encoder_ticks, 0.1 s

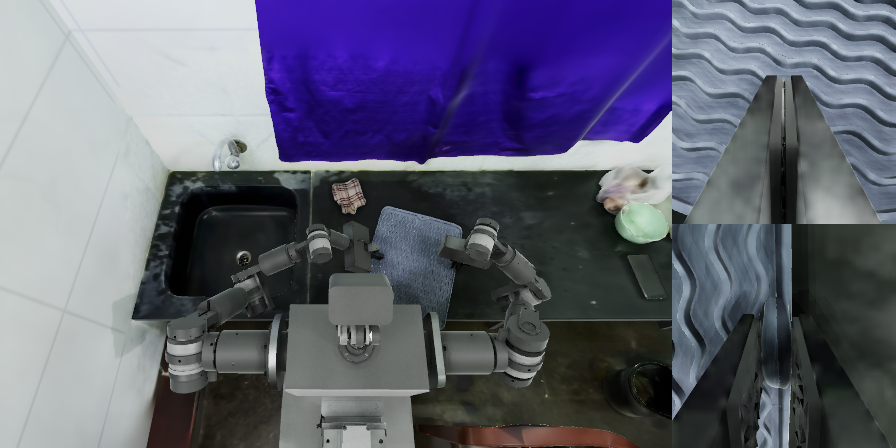R joints 147 -62 44 110 67 -123 -99, 328 -369 22, 1 -1 -100, -29 -96 0, 9. L joints -123 -105 155 -87 -36 70 13, 359 -106 21, 3 -69 -72, -100 -4 -1, 0. Camera -122 36 1208, 46 1 -89, 0 -100 -1
3721,1338,2550,3295,2809,651,919,9,644,855,3817,1054,1642,2840,2198,0

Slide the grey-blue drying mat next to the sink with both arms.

3725,1315,2547,3279,2799,648,883,0,653,861,3818,1024,1648,2877,2195,0
